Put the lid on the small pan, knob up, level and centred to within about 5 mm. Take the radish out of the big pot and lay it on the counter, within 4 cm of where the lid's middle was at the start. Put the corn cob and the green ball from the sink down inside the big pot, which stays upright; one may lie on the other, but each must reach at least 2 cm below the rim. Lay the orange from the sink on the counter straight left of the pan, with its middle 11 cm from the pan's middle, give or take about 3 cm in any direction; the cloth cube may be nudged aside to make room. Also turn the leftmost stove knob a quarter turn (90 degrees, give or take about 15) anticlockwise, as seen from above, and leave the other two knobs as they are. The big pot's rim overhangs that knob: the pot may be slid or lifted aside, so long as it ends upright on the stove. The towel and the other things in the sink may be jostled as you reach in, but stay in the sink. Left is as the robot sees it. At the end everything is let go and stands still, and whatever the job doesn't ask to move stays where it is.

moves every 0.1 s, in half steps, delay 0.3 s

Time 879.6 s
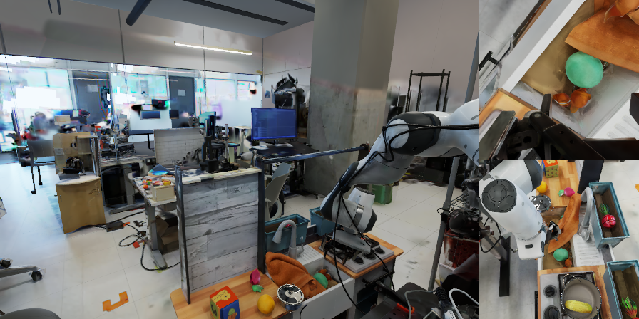C513 R603662480478597514408475531077e622515395

R496498507
R497496503
R498496499
R501496496
R502498494
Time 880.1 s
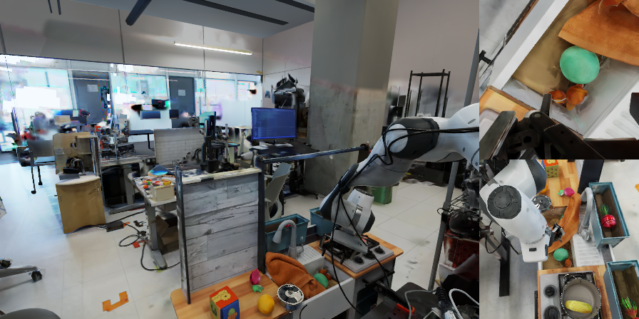C513 R602664483476596515409472532077e623518396

R502498494
R502498494
R502498494
R502498494
R502498494
R502498494
R501498496
R501496496
R501496498
R501496498
R500494500
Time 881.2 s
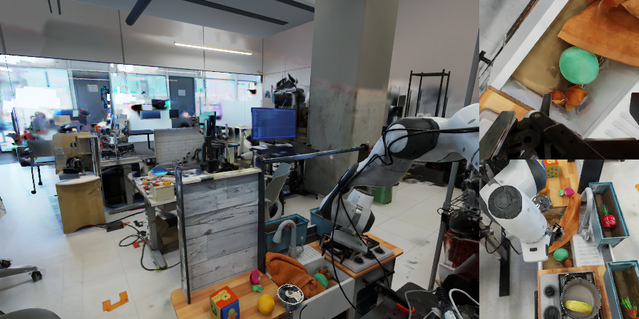C513 R602664482476596514409473532077e623517396

R500496500
hold
hold
hold
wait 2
R496516515500500503500
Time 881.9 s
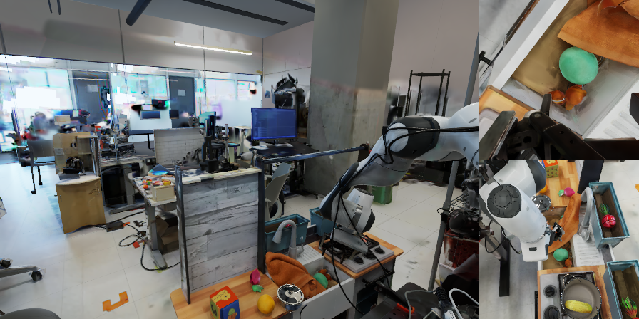C513 R602663482476596514409473532077e623518397

R489532530502500504500
R481562536501502508500
R473592543498502512500
R470616540498504512500
R471628538498504512500
R475620534498504509500
R478606531499504507500
R482588532
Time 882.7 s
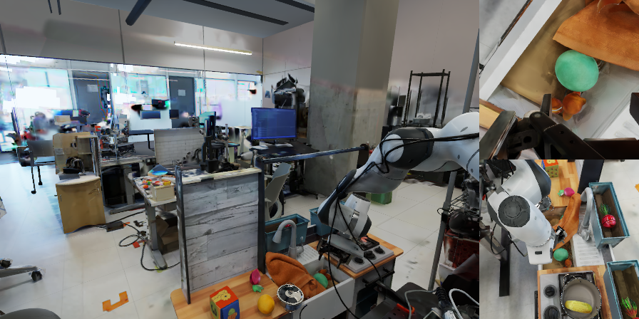C513 R599674484473596513410471533077e622528399

R482576529
R480568528502500501500
R480564525
R481560520
R485558516
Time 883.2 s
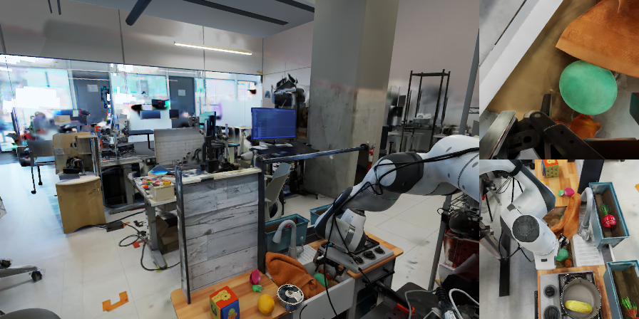C513 R597688486472595512411470534077e622543400

R491544508
R496530505
R501518506502500501460
R502510507502500501460
R502510507502500501460
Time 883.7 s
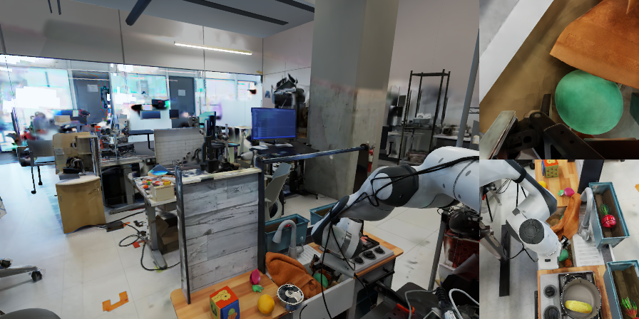C513 R594695486472595511411470534076e620550400

R502510507502500501460
R502510507502500501460
R502510507502500501460
R502510507502500501460
R502510504
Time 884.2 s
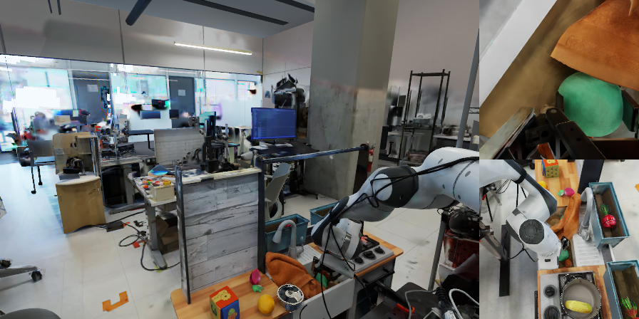C513 R594695486472595512411470534055e620550400

R502510504
R502508501
R502506501
R500504500
hold
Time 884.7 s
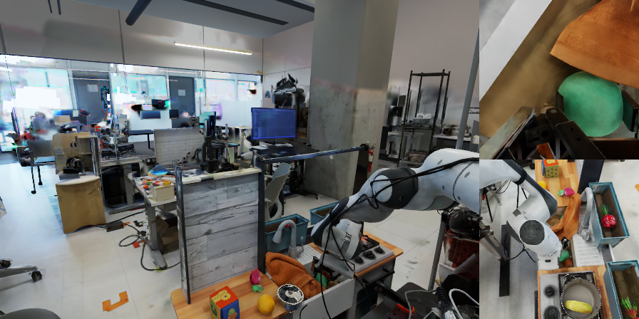C513 R594695487472595512411469534055e620551400

hold
hold
R500504497
R500504497
R500502497
